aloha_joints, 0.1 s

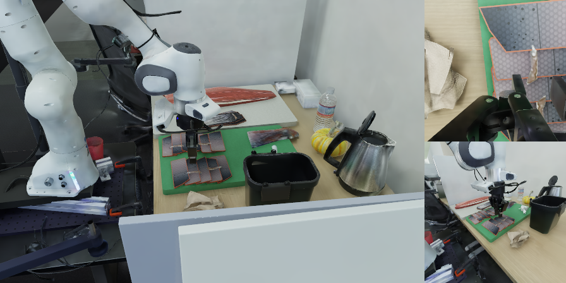R joints -1 -13 -17 -157 -4 146 -9, 376 -118 103, 0 0 -100, 11 99 0, 30. Camera 285 -944 741, 15 81 -57, 98 -18 0
[-0.020, -0.231, -0.296, -2.738, -0.073, 2.547, -0.159, 0.34]

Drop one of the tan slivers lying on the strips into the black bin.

[-0.010, -0.179, -0.294, -2.752, -0.054, 2.615, -0.147, 0.34]
